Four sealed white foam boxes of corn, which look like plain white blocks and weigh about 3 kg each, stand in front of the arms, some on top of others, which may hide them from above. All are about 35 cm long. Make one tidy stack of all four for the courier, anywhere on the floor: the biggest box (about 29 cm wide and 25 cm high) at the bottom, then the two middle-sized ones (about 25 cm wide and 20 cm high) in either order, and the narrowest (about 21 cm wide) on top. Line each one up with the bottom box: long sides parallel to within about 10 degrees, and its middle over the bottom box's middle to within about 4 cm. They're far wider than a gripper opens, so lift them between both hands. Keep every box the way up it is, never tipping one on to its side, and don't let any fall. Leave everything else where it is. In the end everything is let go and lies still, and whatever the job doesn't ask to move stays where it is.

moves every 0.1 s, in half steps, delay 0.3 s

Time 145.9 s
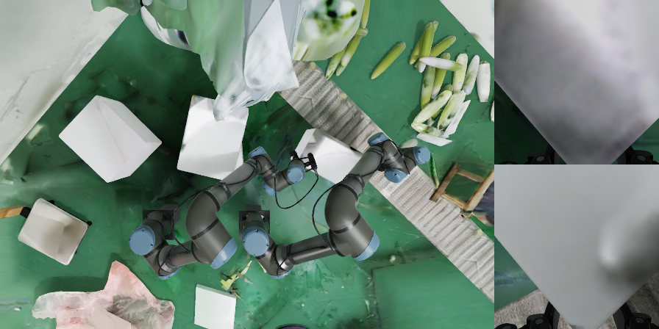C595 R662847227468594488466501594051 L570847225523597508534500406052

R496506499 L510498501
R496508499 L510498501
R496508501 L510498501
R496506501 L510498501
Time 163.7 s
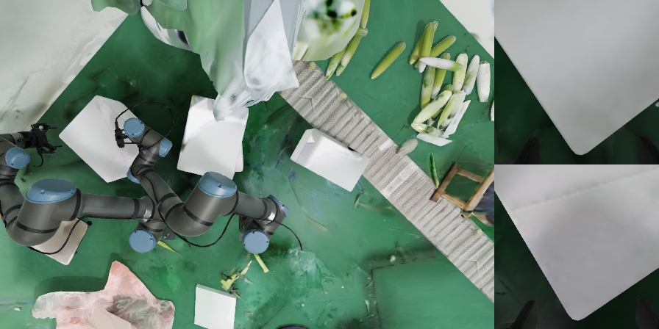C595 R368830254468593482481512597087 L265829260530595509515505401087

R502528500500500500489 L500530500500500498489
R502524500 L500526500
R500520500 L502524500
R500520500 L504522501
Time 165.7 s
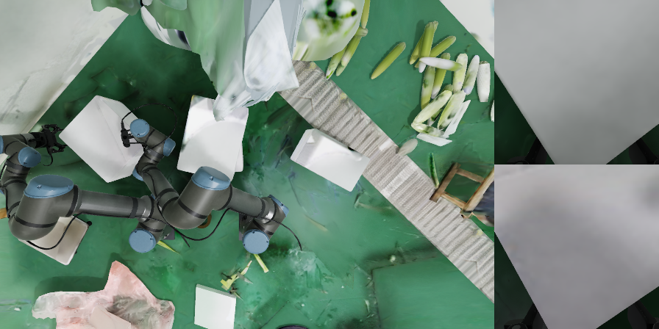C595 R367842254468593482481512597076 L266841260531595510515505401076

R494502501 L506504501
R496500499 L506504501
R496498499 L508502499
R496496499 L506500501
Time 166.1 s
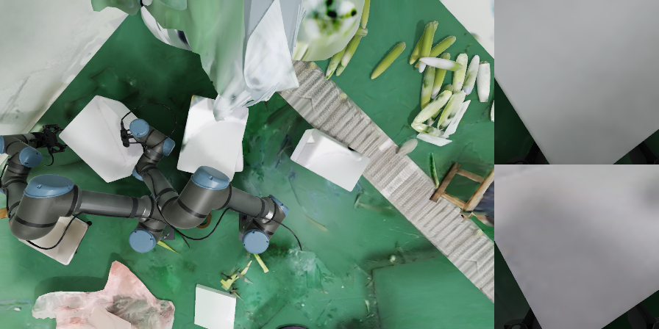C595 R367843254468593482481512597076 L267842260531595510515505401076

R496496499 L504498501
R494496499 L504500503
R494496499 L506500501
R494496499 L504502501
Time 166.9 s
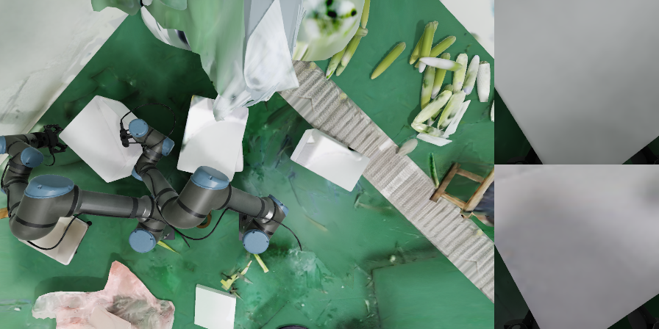C595 R366843254469593482481513597076 L268842260531595510515505401076

R494496499 L504502501
R494496499 L504502501
R494496499 L504502501
R494496499 L504502501
R494496499 L504502501
R494496501 L504502501
R494496501 L504502501
R494496499 L504502501
R494496499 L504502501
R494496499 L504502501
R494496501 L506502501
R494494501 L506502501
R492494501 L506504501
R492494501 L508504501
R492494501500500502494 L508504501498500500494
R492494499500500502494 L508504501498500500494
R492494499500500502494 L508504501498500498494
R500500500500500500500 L500500500500500500490
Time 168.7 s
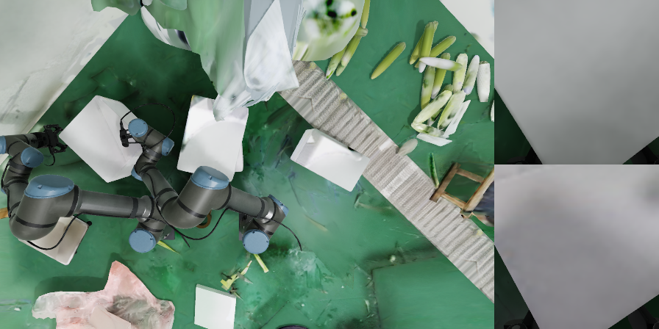C595 R366843254469593482481513597076 L268842260530595510515505401076

R500500500
R507500497 L504500501
L508500501
L508500501
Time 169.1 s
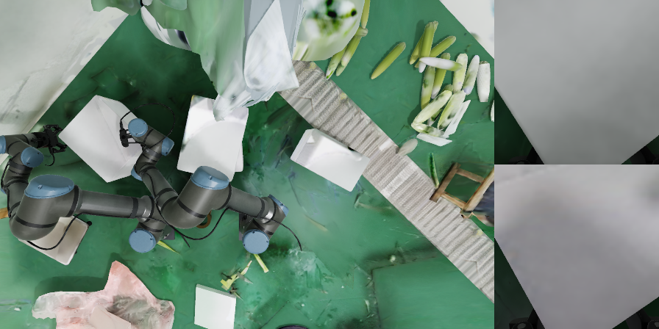C595 R367842253469593481481514597070 L267842260529595510515505401072

L504502501
L504502501
R502498500500500500517 L504502501500500498516
R502498500500500500517 L502502500500500498516
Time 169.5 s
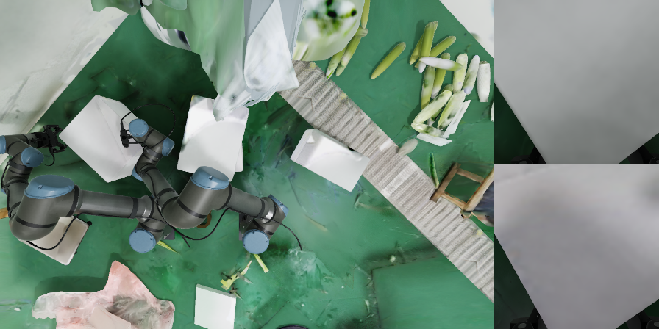C595 R367843253469593481481514597070 L267842260530595510515505401071

R502498500500500500516 L502502502500500498516
L498502500500500500507
hold
hold
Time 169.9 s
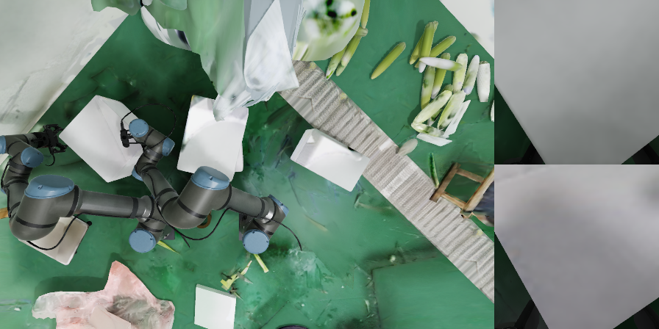C595 R367842253469593481481514597087 L268842260530595510515505401087

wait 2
R498500500
R496500499 L500500500
R494500501502500502500 L502502500
R492500501 L502502500498502500500
R494502499
R494504499502500500493 L504500501498502498492
R494504499502500500493 L504500501500500498492
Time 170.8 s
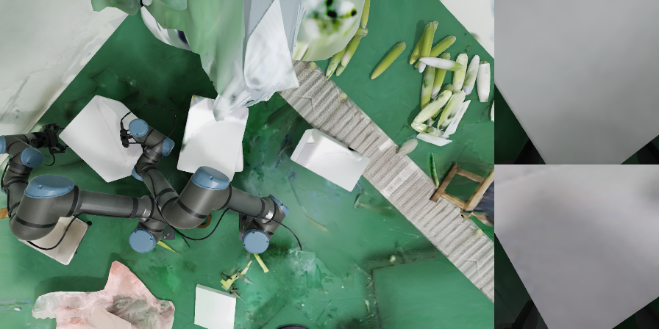C595 R366842253468593482481513597087 L268842260530595510515505401087

R494504499500500500493 L504500501500500500493
R496506499 L504502501
R496506499
R498506502
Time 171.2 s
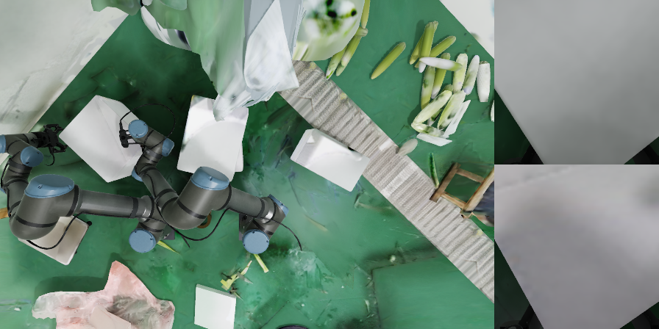C595 R366842253468593483481512598080 L268842260531595509515504401079

R498504500
R498504500500500498495 L500496500500500500495
R500504500500500498495 L500498500500500500495
R500504500500500498495 L502498500500500500495
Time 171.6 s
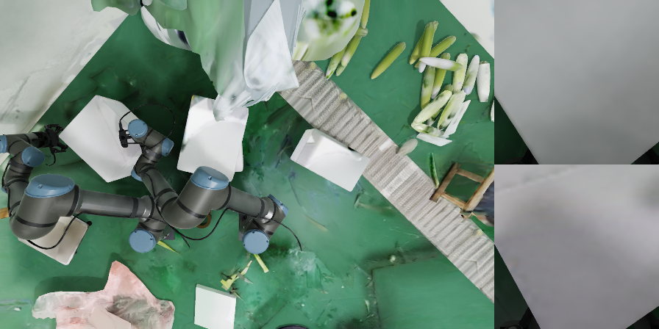C595 R365842253468593482481512597080 L268843260531595509515504401080

R505498497
hold
R503498496
hold
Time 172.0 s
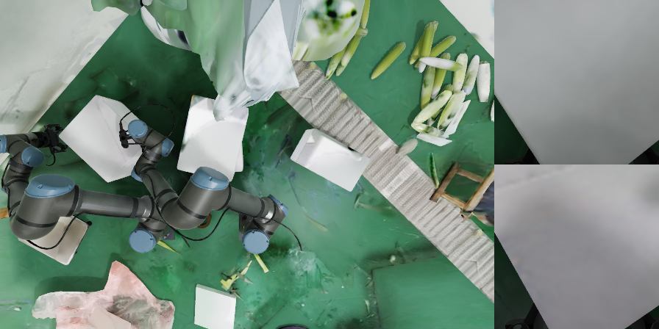C595 R365842253469593482481513597075 L268843260530595508515504401078

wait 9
R498500498
R496502497
R496502497
hold
R498504498
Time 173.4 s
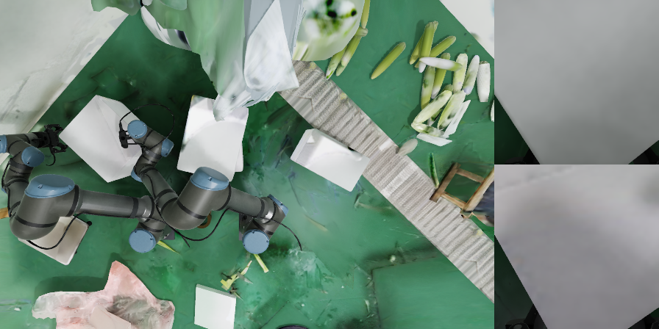C595 R365842252469593482481512597075 L268843260530595508515504401078

R498504498
R498504498
R498504498
R498504498
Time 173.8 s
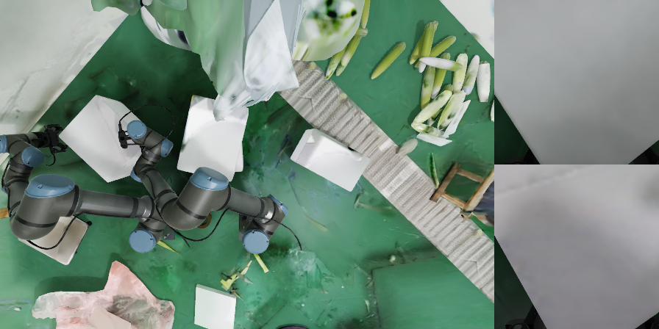C595 R365842252469593482481512597075 L268843260530595508515504401078

hold
hold
hold
hold
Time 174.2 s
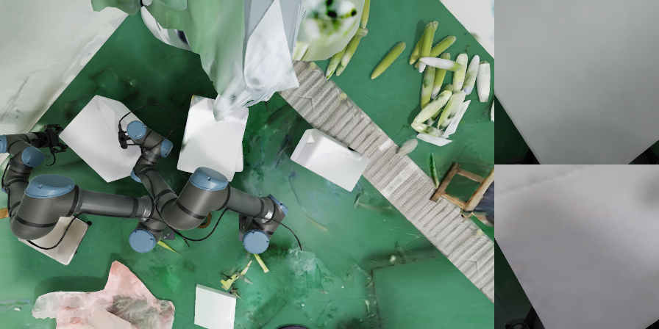C595 R365842252469593482481512597075 L268843260530595508515504401078

R500498498
R501498496
R503496494
R503496496
R500494498
R498496500
R498496500500500502494 L502500500500500498490
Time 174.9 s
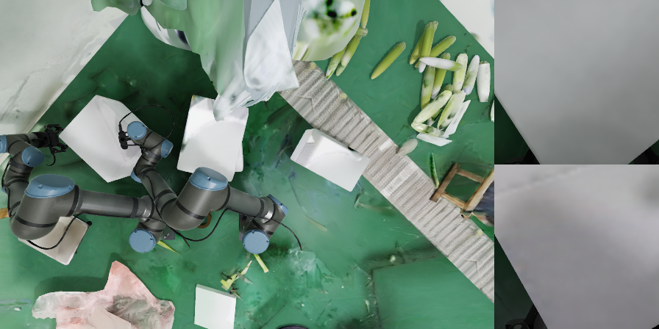C595 R365842251469593482481513597075 L268843260530595508515504401078

R498494500500500502494
R498494500500500502494
R498498498
hold
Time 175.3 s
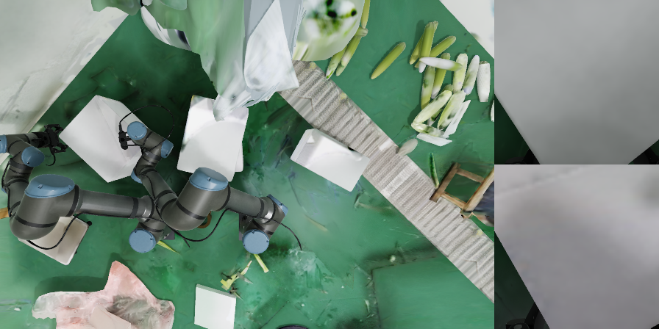C595 R365842251468593482481512598069 L268842260531595508515504401077

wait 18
R498498498
R496496499 L504502501
R496496499 L504502501
R496496499 L504502501
R496498501500498500494 L504502501
R496498501500498500494 L504502501
R496496501500498502494 L504502501
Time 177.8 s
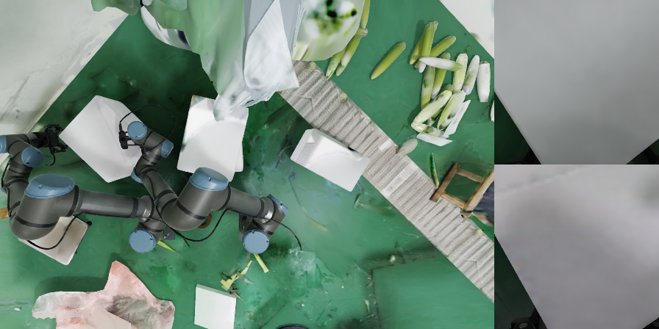C595 R365842251469593482481512597069 L268842260531595509515504401077

R496498499 L504502501
R496498499 L504502501
R494498499 L504502501
R494498499 L504502501
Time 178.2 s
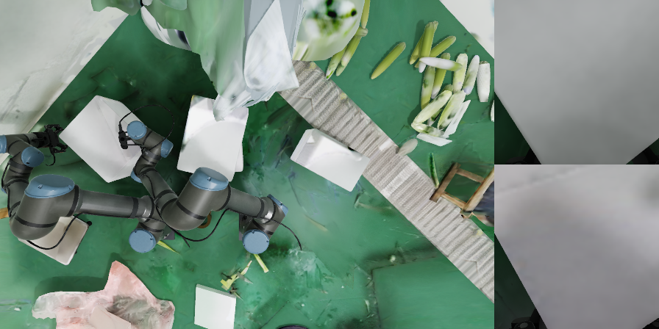C595 R365842251469593482481513597068 L268843260531595509515504401077

R496498499 L504502501
R496498499 L504502501
R494498499 L504502501
R494498499 L504502501
R496498499 L504502501
R496498499 L504502501
R494498499 L504502501
R494498499 L504502501
R494498499 L504502501
R496498499 L504502501
R496498499 L504502501
R496498499 L504502501
R494498499 L504502501
R494498499 L504502501
R496498499 L504502501
R496498499 L504502501
R494498499 L504502501
R494496499 L506502501
R494496499 L506502501
R494494499 L506504501
R492494501 L508504499
R492494501502500500488 L508504499
R492494501 L508504499
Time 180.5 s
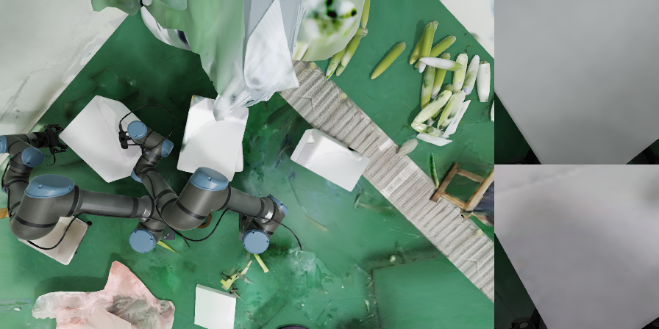C595 R365842251469593482481513597068 L268843260530595509515504401077

R492494501 L508504499
R492494501 L508504499
R492496501 L508504499
R492496501 L508504501
R492496501 L508504499
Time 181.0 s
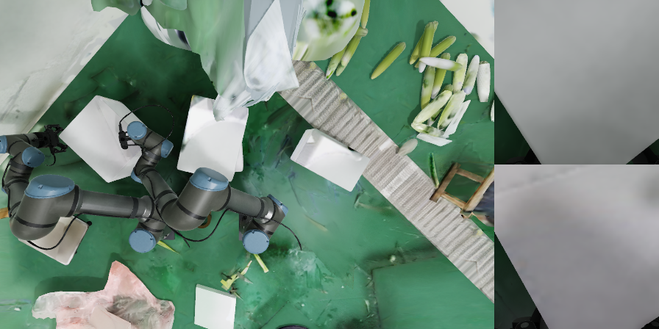C595 R365842251469594482481512597068 L268842260530595509515505401077

R492496501 L508504499
R492496501 L508504499
R492496501 L508504499
R492496501 L508504501
R492496501 L508504501
R492496501 L508504499
R492496501 L508504499
R492496501 L508504499
R492496501 L508504499
R492496501 L508504499
R492496501 L508504499
R492496501 L508504501
R492496501 L508504499
R492496501 L508504499
R492496501 L508504499
R492496501 L508504499
R492496501 L508504499
R492496501 L508504501
R492496501 L508504499
R492496501 L508504499
R492496501 L508504499
R492496501 L508504501
R492496501 L508504499
R492496501 L508504499
R492496501 L508504499
R492496501 L508504499
R492496501 L508504499
R492496501 L508504499
R492496501 L508504499
R492496501 L508504501
R492496501 L508504501
R490494501 L508504501
R490494501 L506502501
R490492501 L506502501
R490492501 L506502501
R490490501 L506502501
R488490500 L506500501
R488488500 L506500501
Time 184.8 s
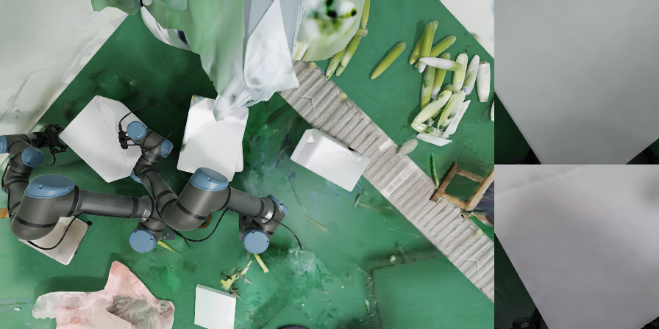C595 R365842251470594482481512597068 L268842260530595509515504401077

R488486502 L506498501
R488484502 L506496503
R488482502 L506494503
R488480502 L506492503
R488476502 L506488503
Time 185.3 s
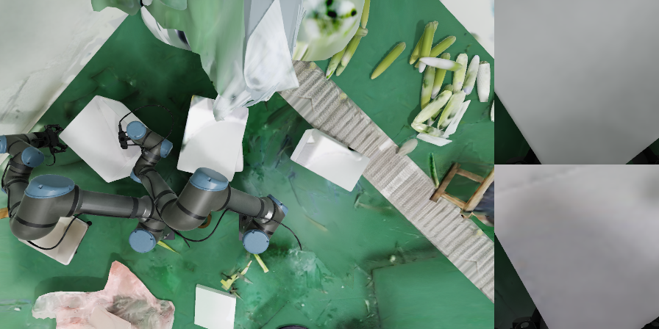C595 R366842251470594482481513597067 L268842260530595509515504401077

R488474502 L506486503
R488474500 L506486503
R488474500 L506488503
R488476502 L506488503
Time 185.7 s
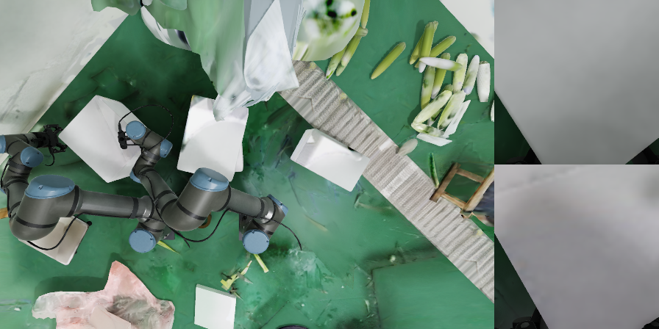C595 R365840251470594482481513597067 L268841260530595509515504401077

R488480500 L506492503
R488484502 L506496503
R488484500 L506498503
R488486500 L506498503
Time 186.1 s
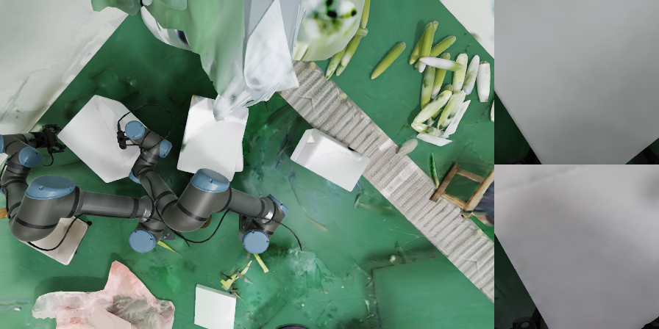C595 R365839251470594482481513597067 L268839260530595509515504401077

R488486500 L506498503
R488486500 L506498503
R488486500 L506498503
R488486500 L506498501
R488486500 L506498503
R488486500 L506498503
R488486500 L506500503
R488486500 L506500501
R488486500 L506500501
R490484503 L506498499
R492484503 L508498497500498498490
R495482503499496504490 L511496493
R499482506499494504490 L515496492500496498490
R501480506501492504490 L518494488500494500490
R501478506501494504490 L516492486502492500490
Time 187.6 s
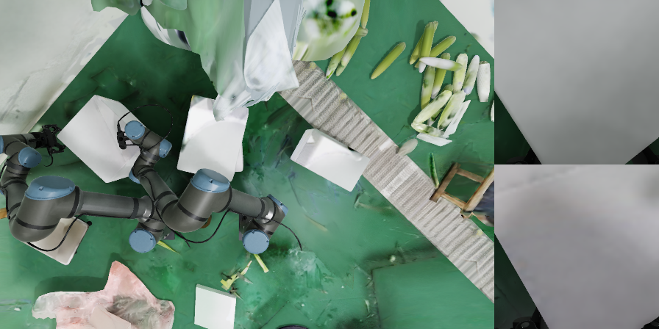C595 R366839252470594482481513597067 L269839259530595509516504401077

R503478507501492504490 L519490482502492498490
R507478507501490504490 L523492481500492498490
R509480507501490504490 L525492479500492498490
R509482507501490504490 L525496479500490500490
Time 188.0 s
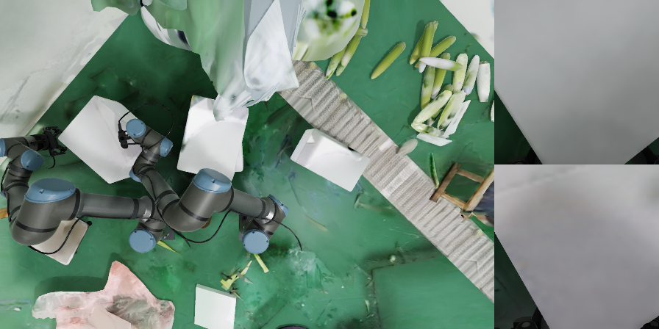C595 R368837253471594480477513596066 L271838256530595510520504402076

R507486507499490504490 L523498477500490498490
R509486509499490504490 L525500479500490498490
R507486509499490504490 L523498479500490498490
R507486507501490504490 L523498479502492498490
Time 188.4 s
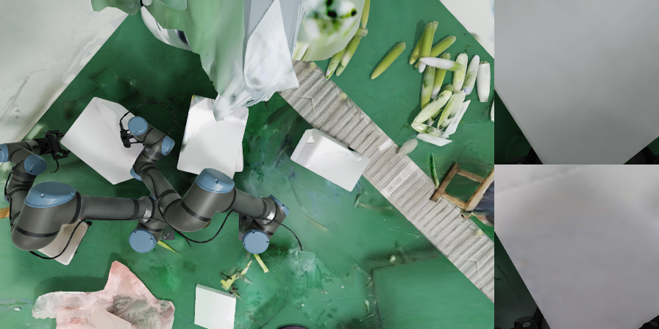C595 R372837254472594479471513595066 L274837252529595512525504403075

R507486507501490504490 L523496479502492498490
R507486507501490504490 L523498479502492500490
R507488507499490504490 L525498479500490500490
R507488507499490504490 L523498479500490500490
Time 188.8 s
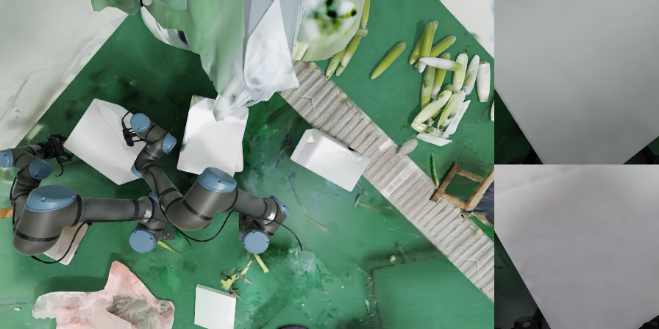C595 R375837255473594477465513593066 L278837247529595514531504405075

R505486507499490504490 L523498479500490498490
R505488509501490504490 L523498479502490498490
R505488509501490504490 L523498481502490498490
R507488509501490504490 L523498481502492500490
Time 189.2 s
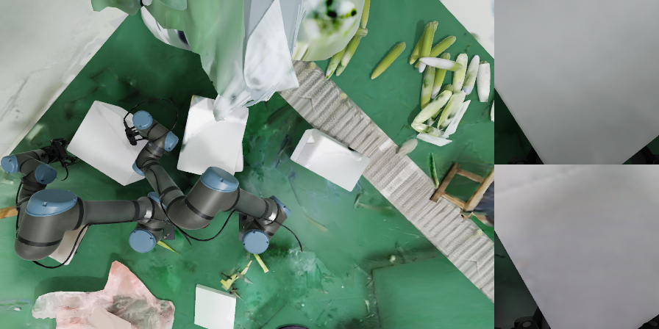C595 R379837256475593475460514591065 L282837243527595515537504407075

R507486507500490502490 L523498481500492500490
R505486507500490502490 L523498479500492500490
R505486507502492502490 L523498479500490498490
R505490507501492504490 L523498481500490498490
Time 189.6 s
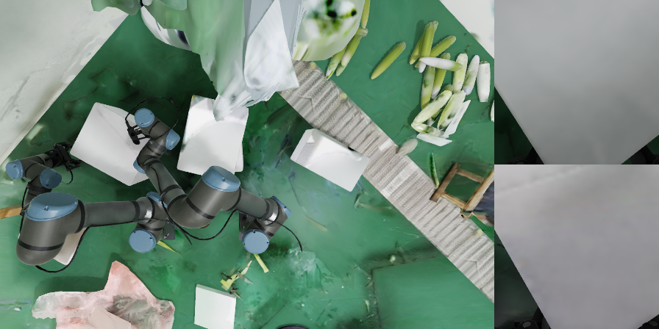C595 R381837258476593474455513589065 L285837239527595517541505409074

R505488509501490504490 L523498481502490498490
R505490509499490504490 L525498481502492500490
R505490507500490502490 L523498481502492500490
R505492507500492502490 L523498483500492500490
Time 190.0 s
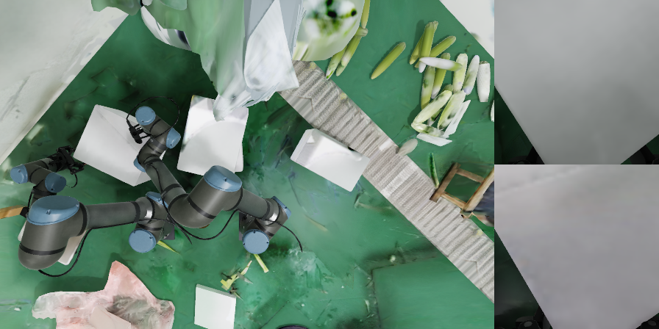C595 R384836259477593473450513586064 L289837235526595518547504412074

R499492504500494502490 L516498488
R499496504499494504490 L516500490500494498490
R497498504499494504490 L516502490
R500498502500494502490 L518502488502494498490
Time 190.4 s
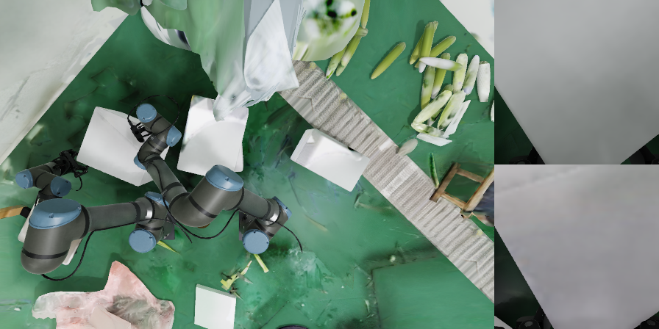C595 R387836261479593471446513583063 L293837231524595519551504414073

R500498502500494502490 L515502492
R500498502 L515502492502494500490
R497498504500494502490 L513504494
R496498501 L513502492500496500490
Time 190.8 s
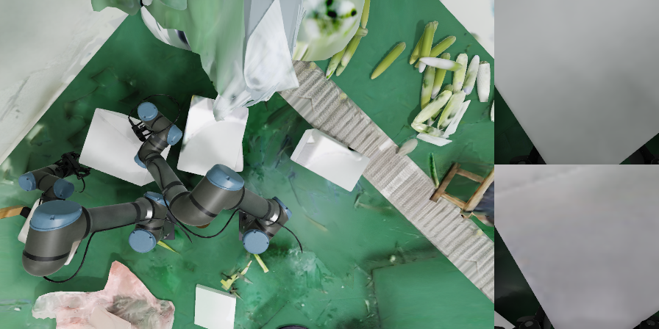C595 R388836261480593471443513581063 L295837229524595520554504416073

R496500501500496502490 L511504493500496498490
R496500499 L513504496
R496500499501496504490 L511506495
R496500499 L510504497
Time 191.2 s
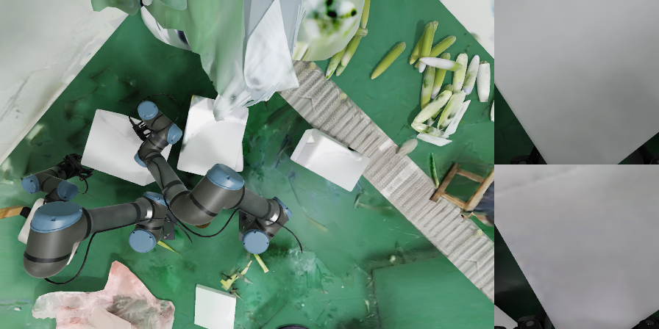C595 R389837262481593470441513580061 L296838227523595521556505417072

R494500501 L510504497502498498490
R494498501500498502490 L510502499
R494498501 L510504499
R492498499 L508502501500498500490
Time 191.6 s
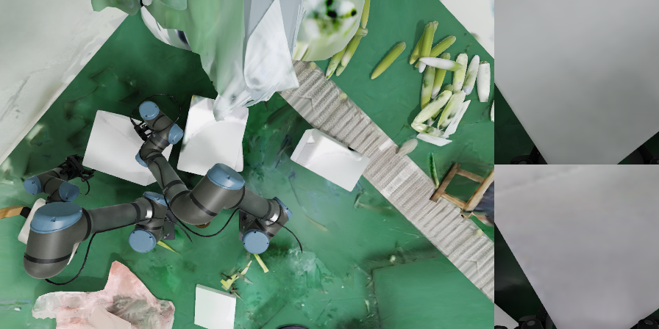C595 R390838262480593470440512579060 L298838226523595521557504418072

R492498499500496502490 L508502501
R492498499 L508502499
R492498499 L508504499
R492498499 L508504501
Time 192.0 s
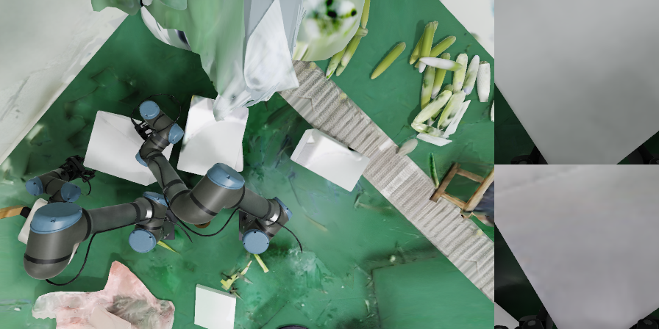C595 R390838262481593470440513579060 L298839225522595521558505419071

R492498499 L508504501502498498490
R492498499 L508504501
R492500499 L508506501
R492500499 L508504503
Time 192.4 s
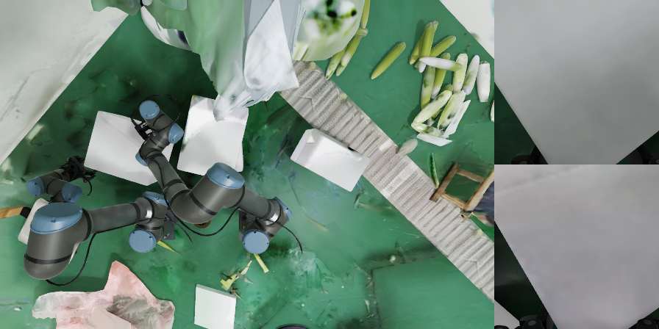C595 R391839263481593470438513578059 L299839225522595521558505419071

R492500499 L508504501
R492500499 L508504503
R490500499 L506506503
R490500499 L505506505
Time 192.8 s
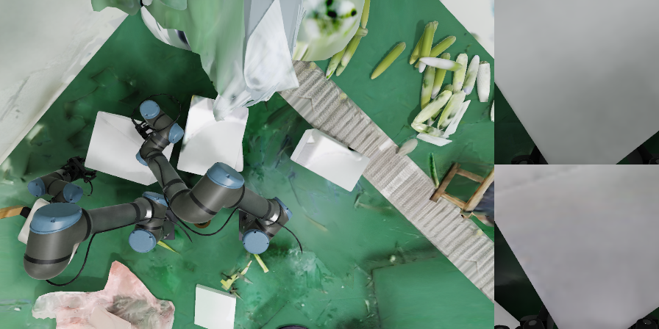C595 R391839263481594470439513578059 L299840224522595522559505420071

R490498497 L506504503
R490496499 L506502503
R490496497 L506502503
R490496499 L505502505
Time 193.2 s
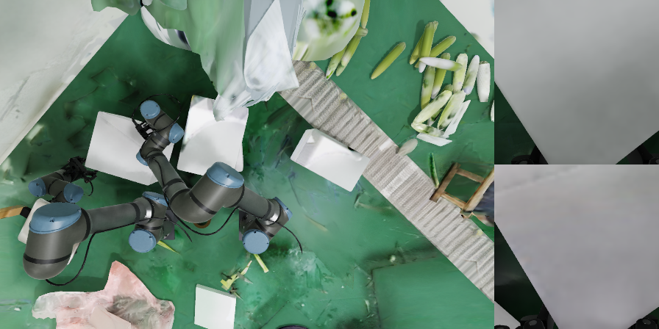C595 R391840263481593470439513578059 L299841224522595522559505420071

R490496499 L505502505
R490496499 L506502503
R490494499 L506502503
R490494499 L506502503
R490494499 L505500505
R490494499 L505500505
R490494499 L505500505
R490494499 L506502503
R490494499 L506502503
R490494499499498504529 L505500505500500498517
R492494499499498504529 L505500505500500498517
R492494499499498504529 L506500503500500498516
R500500500500500500516 L500500500500500500509
R500500500
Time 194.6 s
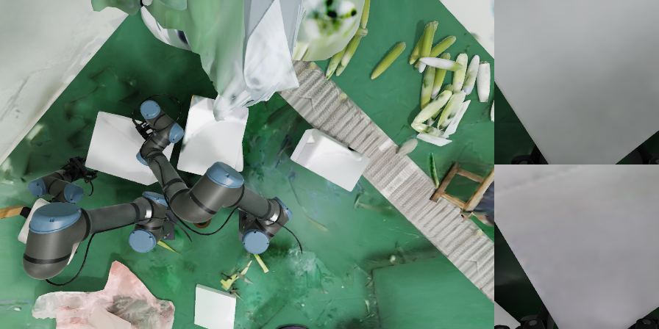C595 R390840263481593469438513577071 L300841224523595522559504420078

R504502503
hold
hold
R506500503 L496498499
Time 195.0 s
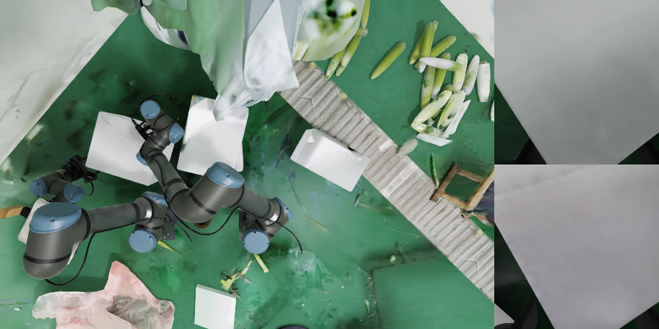C595 R390840263481593469438512577088 L300841225523595522559504420087

R510498503 L492496497
R510492503 L494492497
R504486503 L496488497
R502476502 L498478500
R500470502 L498472500
R500476502 L498478500
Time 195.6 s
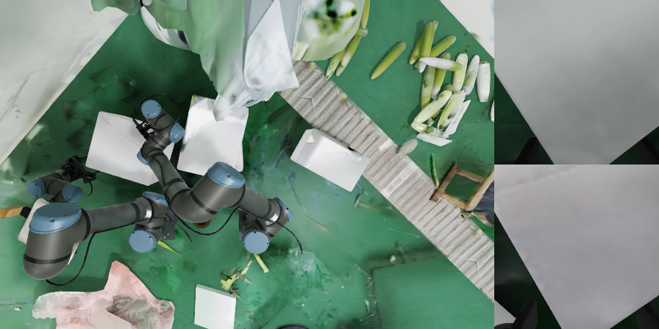C595 R392839263481593469438513577088 L299839224523595522559504420087

R500476502 L498478500
R502472502 L498476498
R502470502 L498474498
R502472502 L498474498
